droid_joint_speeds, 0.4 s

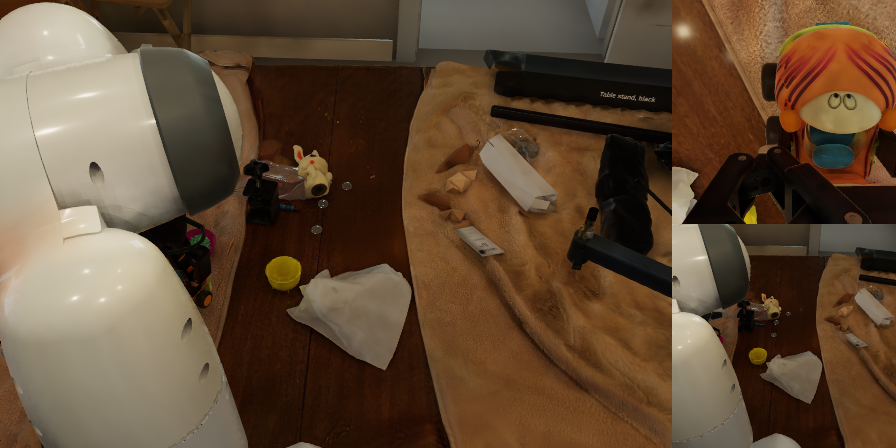R joints 19 15 -20 -131 7 144 43, 531 -11 92, -1 -1 -100, 74 67 -2, 65. Camera -206 -37 892, 68 -21 -70, -31 -95 -2

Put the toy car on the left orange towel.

[0.15, -0.02, 0.08, -0.05, -0.03, 0.04, 0.25, 0.72]
